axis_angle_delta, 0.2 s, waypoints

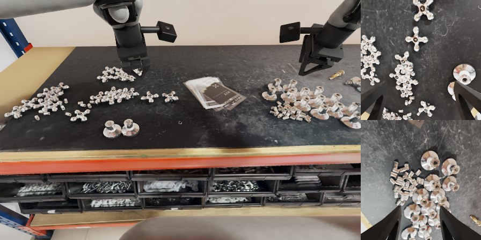R 529 -292 188, 35 0 -94, 90 -28 33, 45. L 526 175 190, 35 0 -94, -90 -27 -34, 78. Base. Camera 68 58 439, 70 0 -71, 0 -100 0

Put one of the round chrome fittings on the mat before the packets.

right position: 0.0 0.0 0.0; gripper: 4.6
left position: 0.0 0.0 0.0
base: 1.0 0.0 0.0
